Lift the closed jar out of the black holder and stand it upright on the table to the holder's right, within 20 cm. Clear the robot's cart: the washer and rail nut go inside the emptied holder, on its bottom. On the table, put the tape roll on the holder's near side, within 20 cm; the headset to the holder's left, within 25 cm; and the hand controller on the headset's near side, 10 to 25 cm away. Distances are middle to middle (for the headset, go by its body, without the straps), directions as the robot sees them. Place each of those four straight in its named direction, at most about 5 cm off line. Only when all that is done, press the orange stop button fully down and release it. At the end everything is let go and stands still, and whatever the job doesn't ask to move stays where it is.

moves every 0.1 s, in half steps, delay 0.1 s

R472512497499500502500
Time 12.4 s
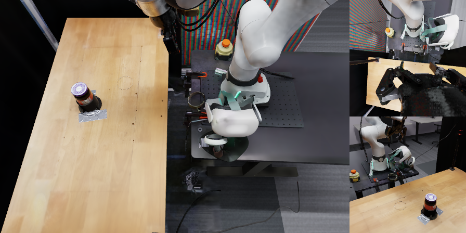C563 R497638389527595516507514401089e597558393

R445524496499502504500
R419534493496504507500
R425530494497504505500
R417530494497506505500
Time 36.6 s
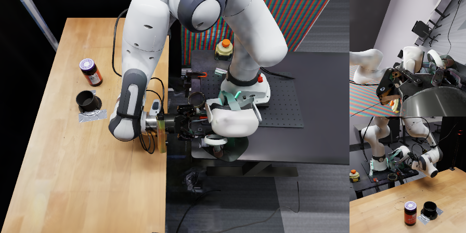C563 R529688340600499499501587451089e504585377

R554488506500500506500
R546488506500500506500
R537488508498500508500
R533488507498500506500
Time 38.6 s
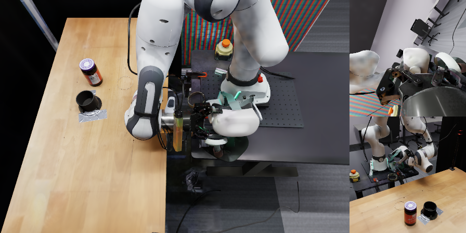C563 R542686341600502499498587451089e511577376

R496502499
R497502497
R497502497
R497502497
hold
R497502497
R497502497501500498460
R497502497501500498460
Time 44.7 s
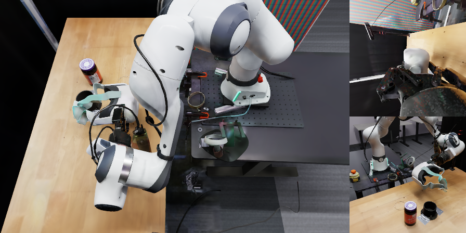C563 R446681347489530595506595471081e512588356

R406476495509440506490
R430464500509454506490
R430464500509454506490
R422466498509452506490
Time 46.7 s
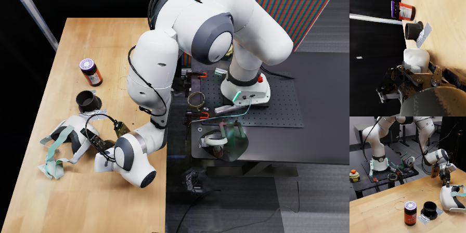C563 R407709336423530556526595484081e506594359

R475480493503494511490
R476486496503494511490
R478490496501494511490
R480492497502496509490
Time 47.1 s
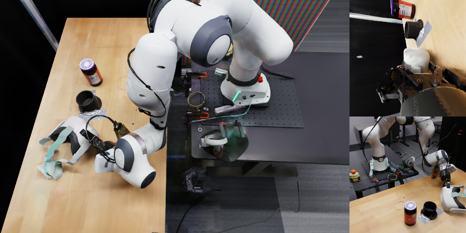C563 R406709336422529556525596484081e506596358

R482496499502496509490
R484502498502496507490
R484502500500496506490
R484500500500496506490
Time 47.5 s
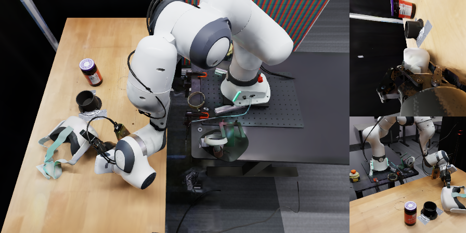C563 R406710335422528556523596485081e505597357

R484500500501494504490
R484500500499494504490
R484500500499494504490
R485500500499494504490
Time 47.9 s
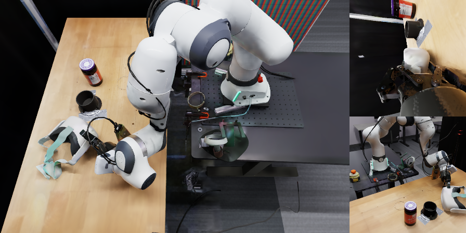C563 R406710335422527556523596485081e505597357

R487498501
R492498500
R494498498
R499496498
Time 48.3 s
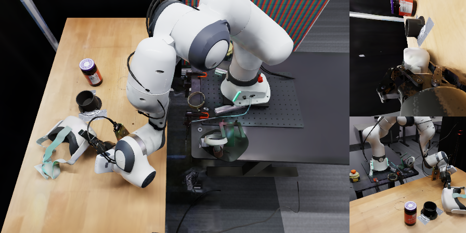C563 R404710336420526554521597486081e505598357

R499496496
R499496496
R499496496
R499496496
R501496498
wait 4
R502496499500500500514
R502496499500500500508
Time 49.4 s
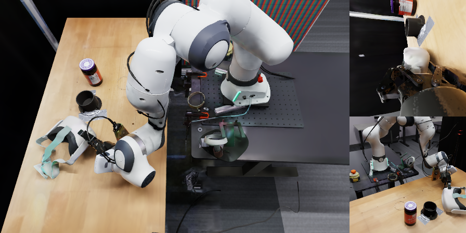C563 R404710335420526554521597485081e505598357

R505498495500500500508
R509496496
R526492488
R543492479
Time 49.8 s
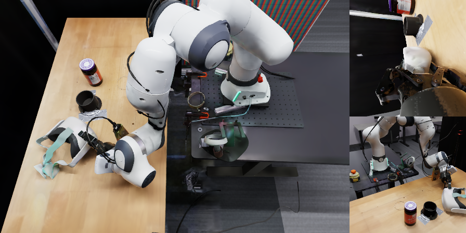C563 R404711334420528553523596484089e505598357

R560492471503504503500
R570490469505506503500
R576484473505508503500
R579482478505508503500
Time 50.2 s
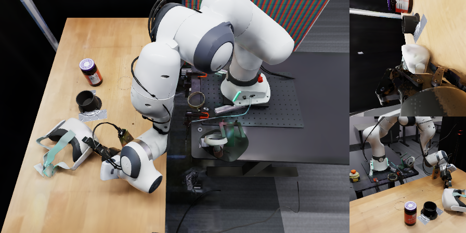C563 R409712327418528551523596484089e507598354

R562482492506508502500
R556444499506508502500
R553408502504508501500
R545410510504508501500
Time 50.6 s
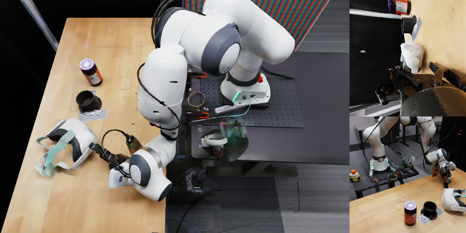C563 R416710322418527551522596484088e510596352

R537426516506508500500
R531452525508508500500
R528474528509508498500
R526484528509508498500
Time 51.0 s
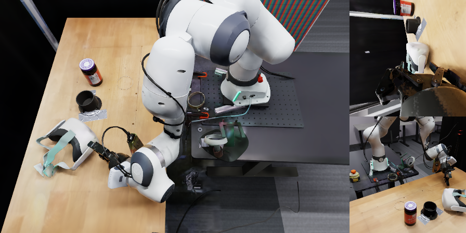C563 R418702320418527551521596482088e513591353

R524484525509508498500
R518482517506506500500
R512484509
R505490503
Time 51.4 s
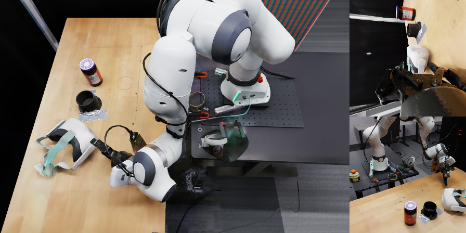C563 R421701323420526554521597485089e513590353

R501496502
hold
hold
R498504499
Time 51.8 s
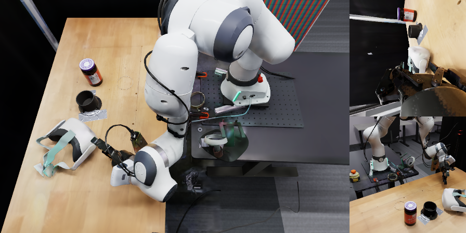C563 R422700323420526554521597485089e514589354

R498504499
R498504499
R498504499
R499504498
R499504498
R499504498
R526494503492506498460
R556486507485512494460
R576476510479516494460
R589464514474518495469
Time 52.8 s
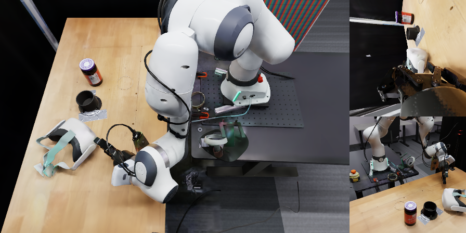C563 R425700324423530557523596481072e514587354

R596458520472520495478
R595458524471520494488
R595460526471520494500
R593464523468518495500
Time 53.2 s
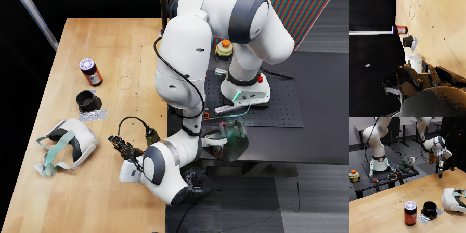C563 R439696325431539561524592468046e520580358

R593466523470518496500
R594470519471520494500
R597472516471520494500
R596472514471520494500
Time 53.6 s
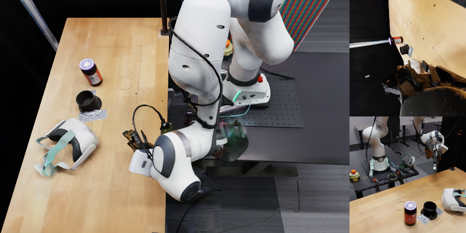C563 R455691327440551562523585452046e528570364

R597474510472522495500
R598476506474522495500
R596480503474522495500
R596484499476522496500
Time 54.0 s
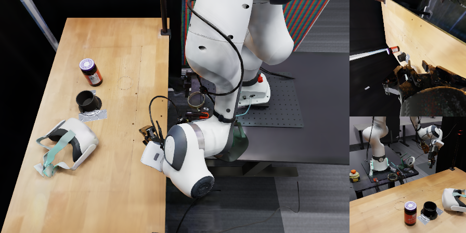C563 R468689328449559562521579442046e534565367

R594486497476522496500
R593488494476522496500
R594492488479522494500
R593494486481524495500
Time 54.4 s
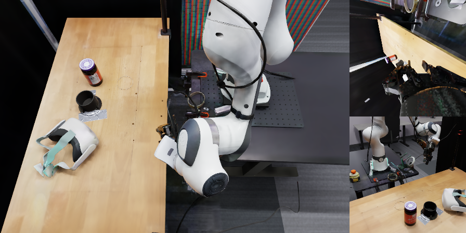C563 R483688327459567562517572433046e541561370

R594494482481524495500
R593498479483524495500
R594498476483522495500
R592500475485522496500
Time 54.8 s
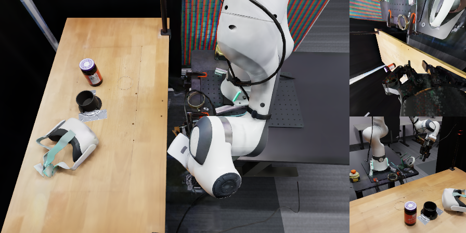C563 R498688326470573562512567427046e546559372

R592500473485522496500
R592502473485524496500
R588502474485522496500
R563500480486516496500
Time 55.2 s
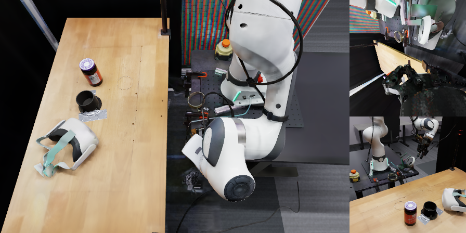C563 R512688323480577561506563422046e549558372

R553500481488514499500
R544500483490514499500
R542500482490514499500
R538500483490512499500
